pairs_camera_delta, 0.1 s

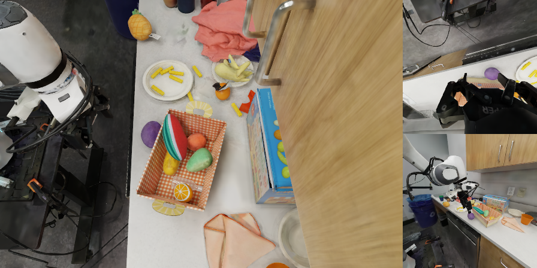R -250 -4 696, 14 51 85, 21 -85 47, 88. Camera 786, 1 -45 -89

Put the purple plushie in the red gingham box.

position x=+60 y=-25 z=+60 rotation rx=-5.6 ry=+4.0 rz=-0.5
